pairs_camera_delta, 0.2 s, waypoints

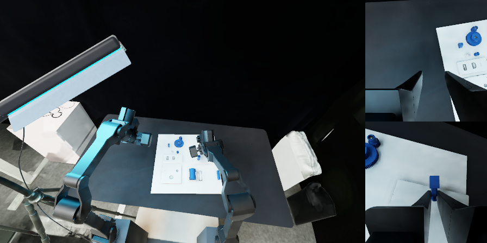R 130 154 919, -1 6 100, 97 -23 2, 6. L -231 91 781, 8 24 97, 98 14 -12, 32. Camera 861, 1 -66 -75

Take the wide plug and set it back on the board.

R: position x=+10 y=-4 z=+7 rotation rx=-3.1 ry=+0.7 rz=+2.1 grip=-6 | L: grip=-1
